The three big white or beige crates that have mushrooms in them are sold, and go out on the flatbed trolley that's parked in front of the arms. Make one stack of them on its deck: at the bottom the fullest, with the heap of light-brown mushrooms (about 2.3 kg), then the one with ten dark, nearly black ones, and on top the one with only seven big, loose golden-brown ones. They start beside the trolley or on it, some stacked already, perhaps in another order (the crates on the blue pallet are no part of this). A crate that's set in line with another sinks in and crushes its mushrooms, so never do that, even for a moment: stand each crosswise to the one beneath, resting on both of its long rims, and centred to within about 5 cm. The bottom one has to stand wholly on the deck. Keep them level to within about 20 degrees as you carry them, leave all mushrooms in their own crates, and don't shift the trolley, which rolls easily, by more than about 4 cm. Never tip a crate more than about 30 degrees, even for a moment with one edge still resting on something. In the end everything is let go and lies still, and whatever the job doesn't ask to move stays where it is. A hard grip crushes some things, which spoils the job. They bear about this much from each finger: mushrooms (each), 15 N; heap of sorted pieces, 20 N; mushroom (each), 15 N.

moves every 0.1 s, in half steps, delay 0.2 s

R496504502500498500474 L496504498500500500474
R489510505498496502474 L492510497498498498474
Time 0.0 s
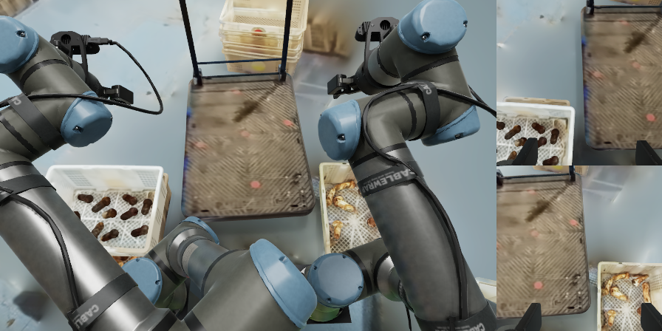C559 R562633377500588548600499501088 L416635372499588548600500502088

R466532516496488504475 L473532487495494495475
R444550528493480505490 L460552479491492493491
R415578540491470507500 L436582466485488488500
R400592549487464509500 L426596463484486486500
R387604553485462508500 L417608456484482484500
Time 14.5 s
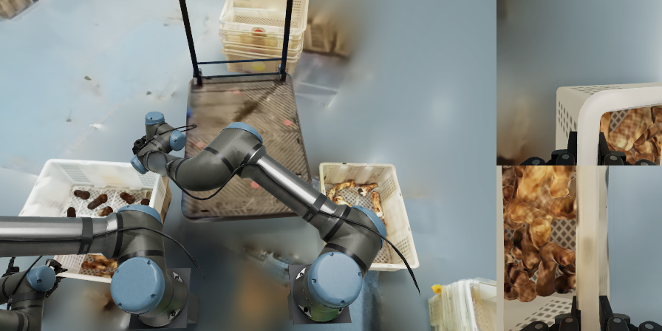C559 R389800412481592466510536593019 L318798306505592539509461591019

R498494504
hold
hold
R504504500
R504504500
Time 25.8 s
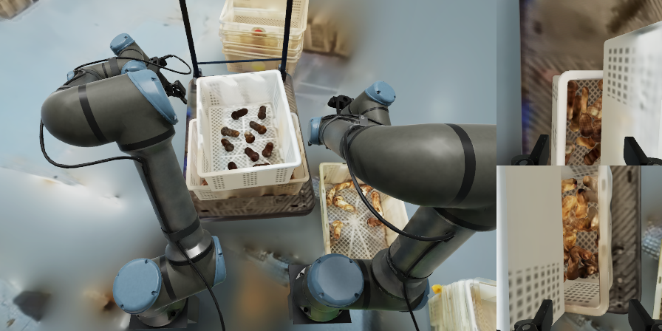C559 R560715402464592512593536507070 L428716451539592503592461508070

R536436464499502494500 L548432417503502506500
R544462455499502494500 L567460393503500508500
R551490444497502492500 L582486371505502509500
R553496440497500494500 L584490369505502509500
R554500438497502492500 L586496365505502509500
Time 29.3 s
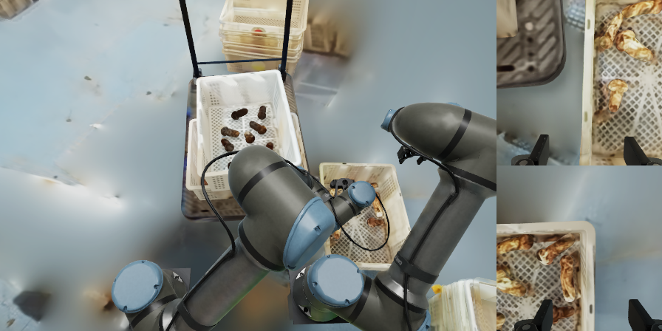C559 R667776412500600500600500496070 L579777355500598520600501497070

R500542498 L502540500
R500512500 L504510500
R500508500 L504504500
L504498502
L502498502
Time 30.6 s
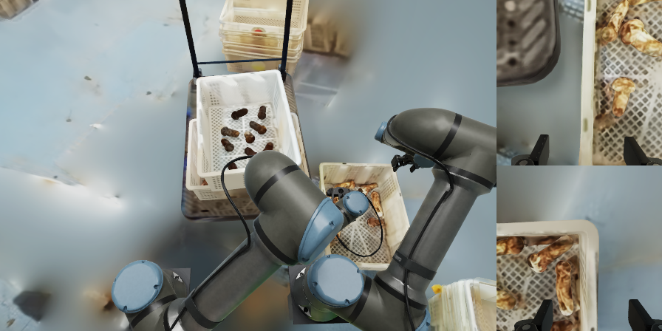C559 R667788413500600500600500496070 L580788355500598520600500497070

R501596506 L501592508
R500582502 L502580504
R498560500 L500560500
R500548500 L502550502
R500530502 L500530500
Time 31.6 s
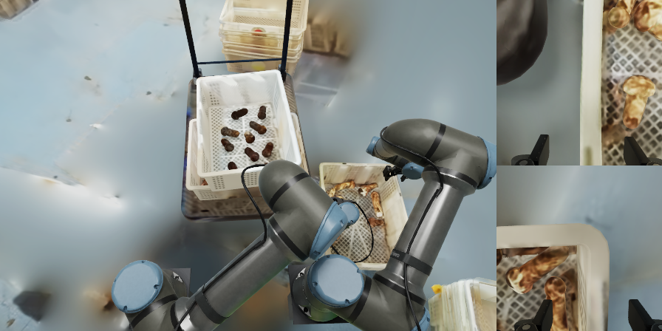C559 R667810414500600500600500496070 L580810356500598520600500497070

R498498500498498500460 L502500500500500500460
R498498500498498500460 L502500500500500500460
R500498500500498500460 L500500500500500500460
R502498502502500500460 L498500500500500500460
R502498502500500500461 L498500500500500500462
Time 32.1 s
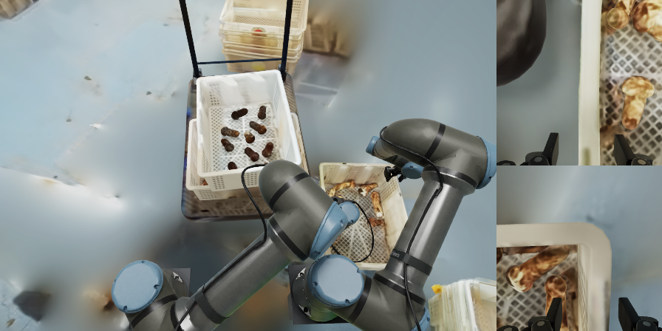C559 R667810414500600499600500497039 L580810356500598520600500497039

R500498500498500500471 L500500500500500500471
R500500500500500500481 L500500500500500500481
R500500500500500500481 L500500500500500500481
R500500500500500500481 L500500500500500500481
hold
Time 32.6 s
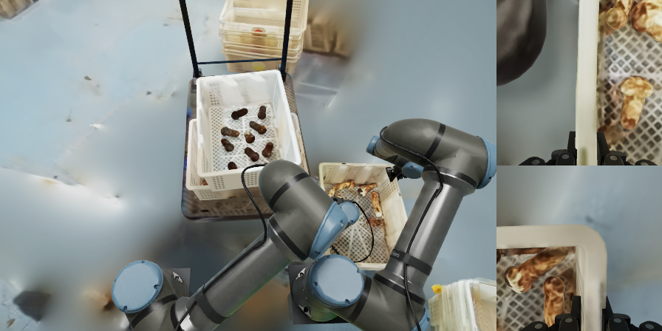C559 R667810414500600500600500497019 L580810356501598521600500497020

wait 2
R500498500 L500498500
R500496500 L500496500
R500478500 L500478500
R500460502 L502462500
R502422502 L504422502
R504398500 L504398502
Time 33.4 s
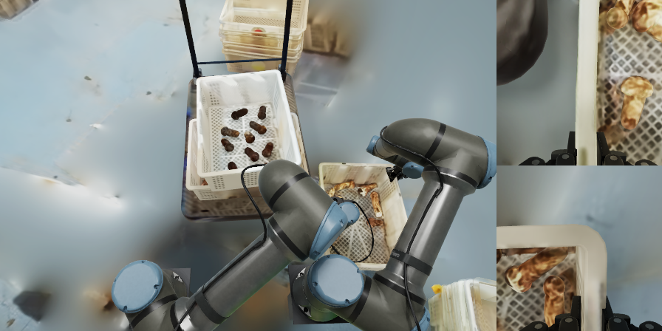C559 R667807413500600499600500497019 L580807356500598520600501497020

R509368495502504498490 L505366505500504498490
R515356492 L507354507
R520348486502508500490 L507344509500508498490
R522348482500510500490 L507344513502510500490
R525348477500514500490 L502344518502514500490
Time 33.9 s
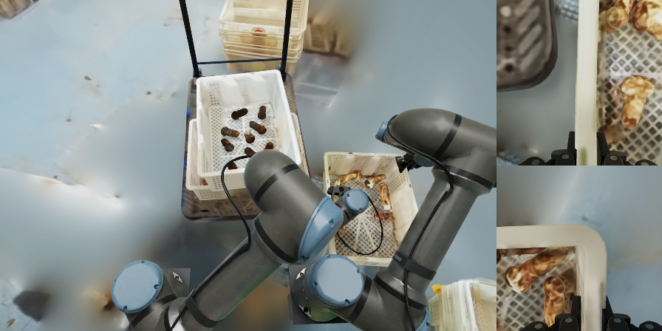C559 R669780412500600499600500495019 L581780356501598520600500494020

R525346473500516500490 L499344524502516500490
R524348467500518500490 L494344530500518498490
R525348463502522500490 L492346533500520498490
R521348460502524500490 L490344537500522498490
R519350460502524500490 L489344539502524498490
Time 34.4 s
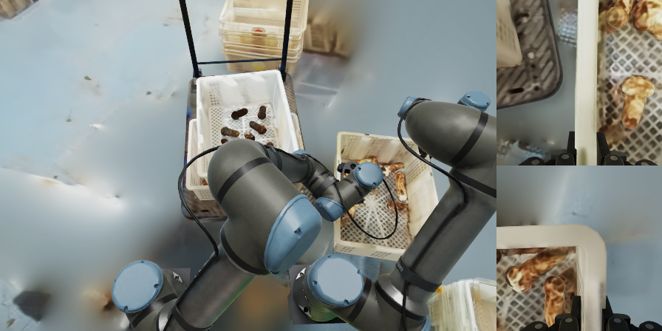C559 R674746405500600499598500482019 L579746361503598520598501482020

R510350463500522500490 L485346541502524498490
R506352464500522498490 L483348540500524498490
R496352467500520500490 L479348540500520498490
R491352471502520500490 L477348540500518498490
R480352482502516500490 L471348537502516498490
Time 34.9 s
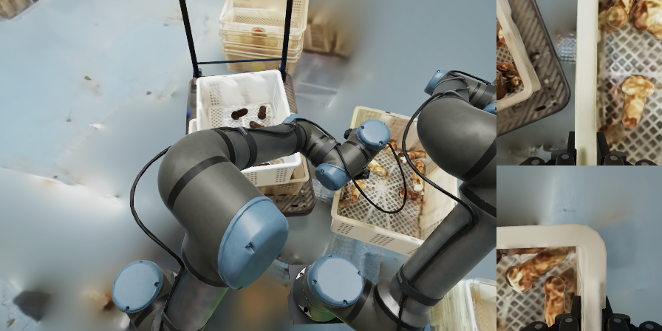C559 R676713397500600499593500464019 L575713370506598518593501464020

R473354487502514500490 L466348534502514498490
R460360497500510500490 L458356535502512498490
R454366501500510500490 L449360536500510498490
R437384505500512498490 L436378549500512498490
R429398506502516498490 L425392558500514498490
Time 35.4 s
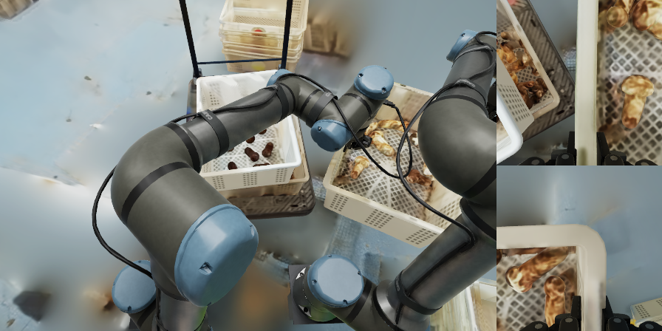C559 R670681394500600499589500455019 L566681378508598518589501454020

R415424506502520500490 L413418572502518498490
R407440505500522500490 L408434580502522498490
R399462502500522500490 L403456587502524498490
R397472502500524500490 L403466591500526498490
R393486499502524502490 L403478591500526498490
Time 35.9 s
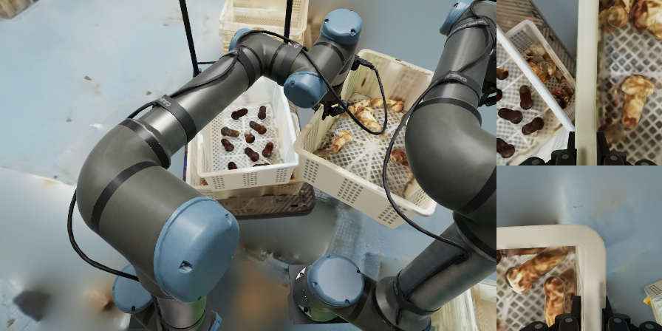C559 R651664395501600499581499442019 L546664394511598516582500442020

R391490499502526500490 L404484593502526498490
R387496499500526500490 L407494592502526498490
R385498499500526500490 L406496594500526498490
R383500498500526500490 L409496592500528498490
R381502498502526500490 L413498592500528498490
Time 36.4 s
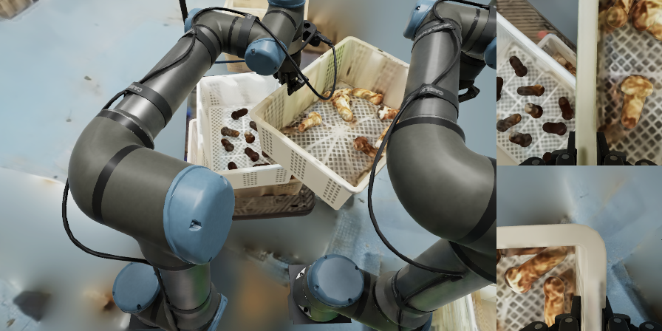C559 R627662394500600499568499427019 L524662414515598514568500427020

R379504500500528500490 L415500591502528500490
R377506500500528500490 L415502591500526500490
R375506499500528500490 L417504589502526500490
R373506499502526500490 L419504587500528498490
R371506501502526500490 L421506585502528498490
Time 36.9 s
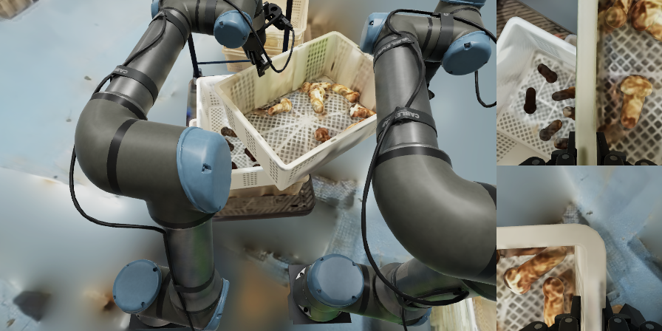C559 R599663393501600499551499414020 L503663435517598510551500414019

R367508500502526502490 L421506585500528498490
R365510502502526502490 L424508584500526498490
R363510502500526502490 L424508584500528500490
R363512504500526500490 L426510580500526500490
R362514506500528500490 L428512580502528500490
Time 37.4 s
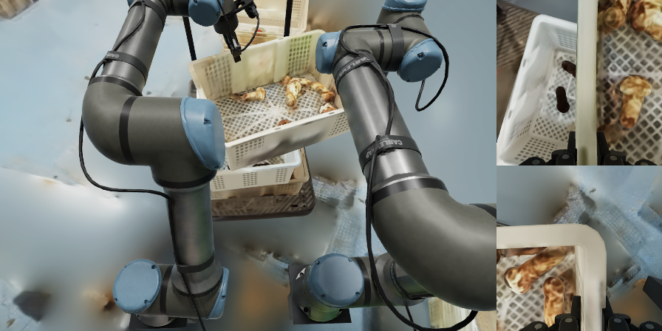C559 R570665393500600499532499405019 L485665454520598506532499405019

R373520505502524500490 L435518571500524498490
R382524506502522500490 L442524564500522498490
R417528504502514500490 L461528544500516498490
R441530505500512500490 L474528531502512500490
R473524503 L490520513
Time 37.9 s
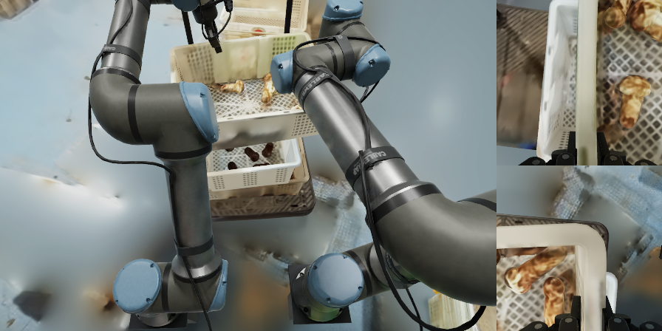C559 R543669394500600500514500401019 L470670470521598502514499401019

R484516502 L495514507
R496506504 L502504502
R496504504
L502498502
L504496500
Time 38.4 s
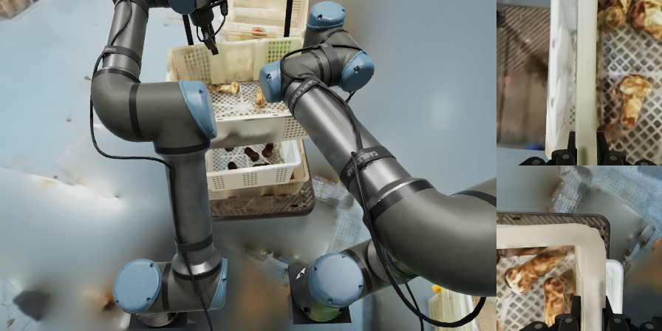C559 R539673394501600499512499401019 L468673471520598502511500401019

L504496500
L504496500
L504496500
L504496500
L504496500
L504498500
L504498500
L504498500
L504498500
R498508500 L504504500
R498516500 L506512499
R500526498 L506522499
R500530500 L506526499
R498528500 L504520500
R498524502 L504514500
R498514502 L504506500
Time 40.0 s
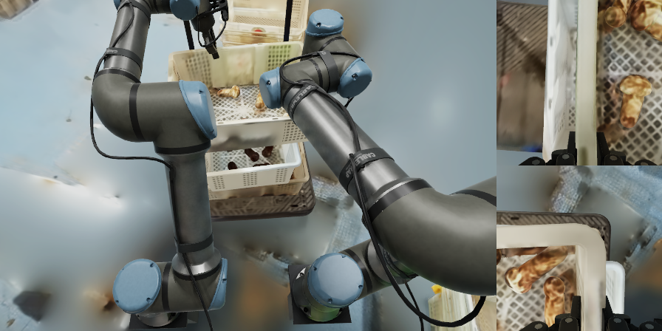C559 R540678394501600499512499401019 L469679471520598502512499401019

R498512502 L504504500
R498506502 L504498500
L504494500
L504492500
L504492500
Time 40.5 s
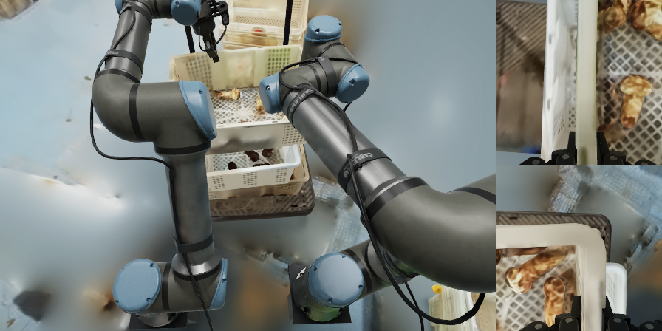C559 R539680394501600499512499401019 L469681471520598502512499401019

L504492500
L504492500
L504492500
L504492500
L504492500
L504492500
L504492500
L504492500
L504492500
R498502502500500502540 L504492500500500500540
R500502500500500502540 L504494500500500500540
R500500500500500502540 L504496500500500498540
R500500500500500500534 L502502500500500498533
R500490500500500500522 L500490500500500500522
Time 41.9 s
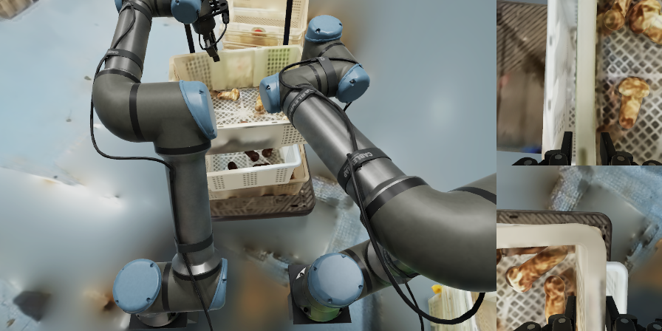C559 R539680394500600499512499401040 L469680471521598502511499401041

R500480500500500500510 L498478500500500502509
R500442500 L498440500
R500410500 L502412500
R500384502 L502390502
R500386500 L500392500
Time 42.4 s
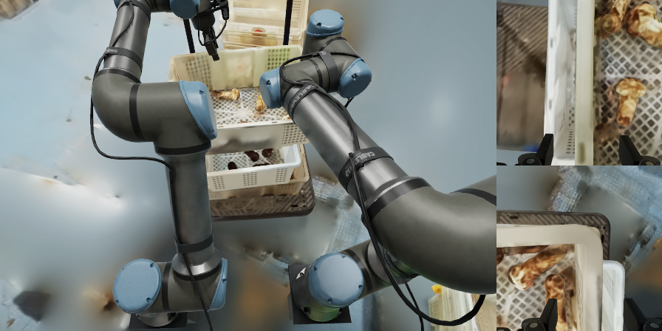C559 R539672394500600499512499401062 L469671471520598502511500401063

R500418500 L500422500
R500450500 L500454500
R500484500 L500490500
R500490500
L500504500
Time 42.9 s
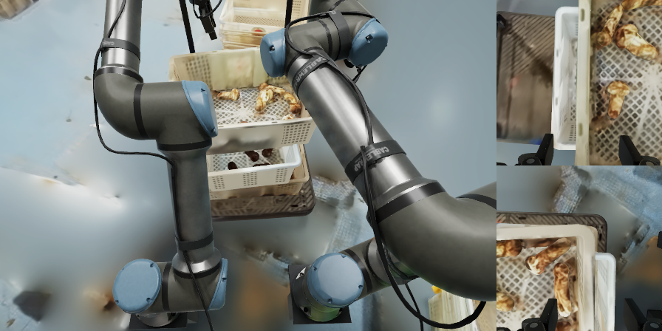C559 R539655394500600499512499401062 L469655471520598502511500401063

hold
hold
hold
hold
hold
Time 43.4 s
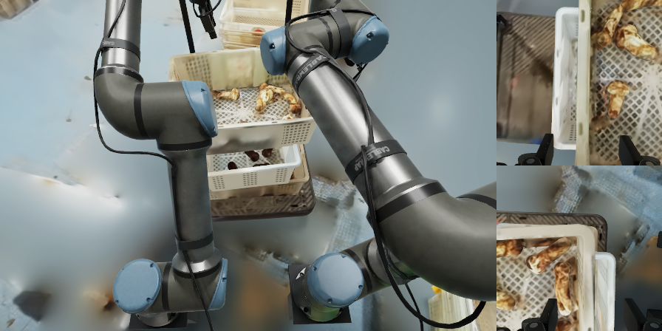C559 R539655394500600499512499401062 L469655471520598502511500401063

hold
hold
hold
hold
hold
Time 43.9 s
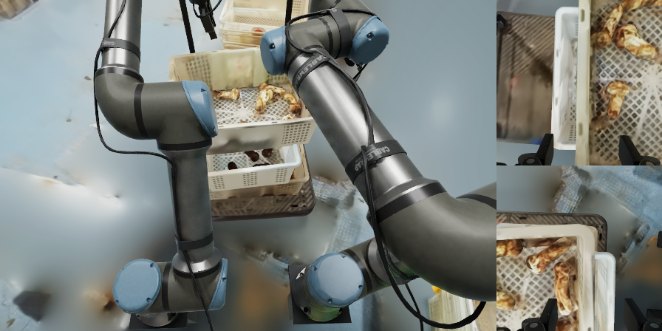C559 R539655394500600499512499401062 L469655471520598502511499401063

hold
hold
hold
hold
hold
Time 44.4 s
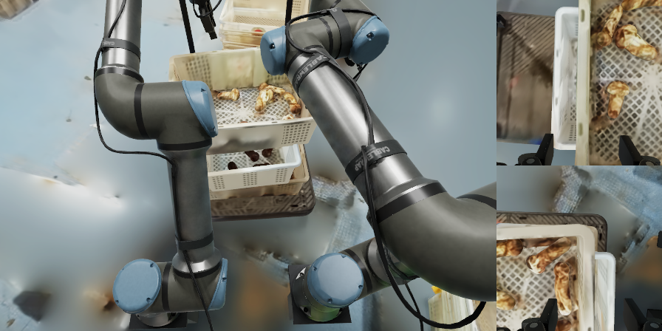C559 R539655394500600499512499401062 L469655471520598502511499401063

done
